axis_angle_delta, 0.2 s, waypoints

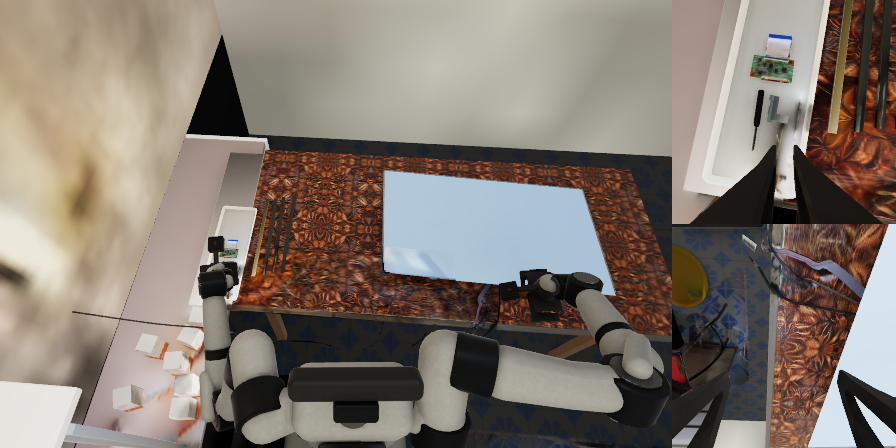R 286 -489 162, 0 0 -100, 100 1 0, 89. L 410 361 91, 53 5 -84, 10 -100 0, 14. Camera -94 23 1205, 52 1 -86, 1 -100 -1

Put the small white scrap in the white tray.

right position: 0.0 0.0 0.0; rotation: -0.68 0.73 0.05 0.1; gripper: 8.9
left position: -0.1 -0.7 1.5; rotation: -0.88 -0.26 -0.39 0.9; gripper: 1.5
